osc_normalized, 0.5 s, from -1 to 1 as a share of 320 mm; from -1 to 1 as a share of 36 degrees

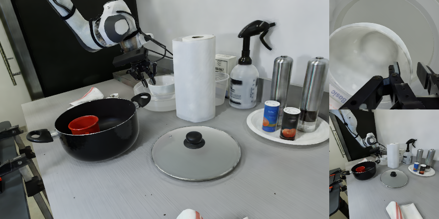R 716 83 86, 26 -7 -96, -61 76 -22, 32. Camera 255 -683 384, 51 74 -43, 79 -60 -10

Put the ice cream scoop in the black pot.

[-0.024, 0.025, 0.133, -0.015, 0.010, 0.030, 0.26]
